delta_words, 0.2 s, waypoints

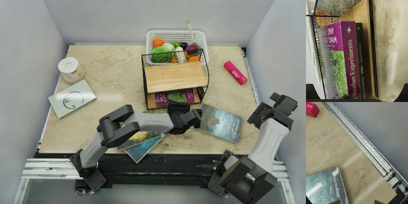R 467 811 324, 35 84 41, 76 0 -65, 60. L 85 871 464, 7 52 85, -1 85 -52, 47. Camera 939, 0 87 49, 100 -1 0

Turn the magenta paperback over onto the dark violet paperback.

R right 0 tipaway 0 close 1 L right 17 up 27 near 6 cw 1 tipright 6 close 1
